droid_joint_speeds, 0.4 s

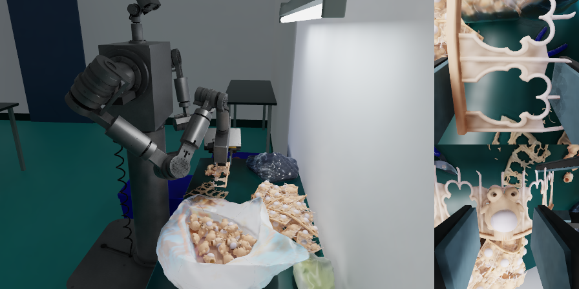R joints 136 -103 46 97 47 -110 73, 319 -76 240, -4 45 -89, 2 89 45, 33. L joints -100 -97 149 -112 -20 82 17, 312 12 185, 8 -68 -73, -99 -13 2, 56. Camera 418 -1214 715, -10 93 -34, 99 10 0

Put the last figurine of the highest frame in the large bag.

[-0.12, 0.01, -0.06, -0.13, -0.08, 0.22, -0.13, 0.60, -0.01, -0.01, -0.01, 0.00, 0.00, 0.01, -0.01, 0.81]
